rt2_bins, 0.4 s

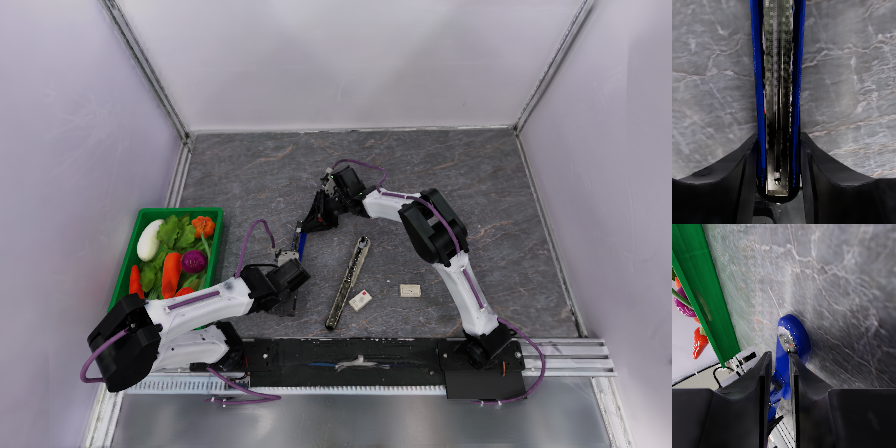R 362 136 24, 3 84 -54, 0 -54 -84, 13. L 124 183 20, 35 -2 -94, -13 -99 -3, 28. Camera -162 16 963, 49 3 -87, 0 -100 -3

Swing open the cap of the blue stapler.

0 128 128 128 128 128 128 201 128 128 128 128 128 128 186
